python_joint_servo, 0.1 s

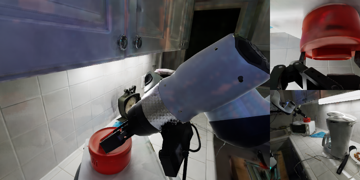R joints 25 1 7 -116 -51 142 77, 609 305 271, 69 -11 -71, 14 99 -1, 84. Camera 435 564 523, 38 -86 -34, -91 -41 3
arm.servo_j([0.444, 0.017, 0.127, -2.024, -0.898, 2.478, 1.339])
arm.gripper.move(0.084)

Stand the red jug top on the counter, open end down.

arm.servo_j([0.442, 0.052, 0.124, -1.993, -0.929, 2.485, 1.378])
